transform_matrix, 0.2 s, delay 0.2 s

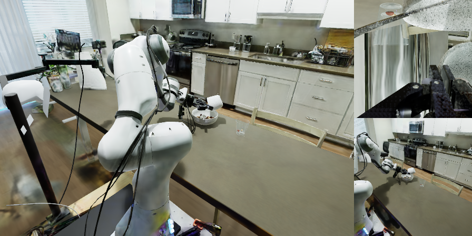R 653 215 128, 60 -73 -32, 77 64 -1, 8. Camera -276 -360 640, 65 59 -48, 67 -74 0
matrix: -0.214 0.770 0.601 0.653 0.242 0.638 -0.731 0.215 -0.946 -0.011 -0.323 0.128; gripper: 0.008

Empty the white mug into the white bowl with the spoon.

matrix: -0.311 0.767 0.562 0.658 0.362 0.642 -0.676 0.210 -0.879 -0.006 -0.477 0.133; gripper: 0.000
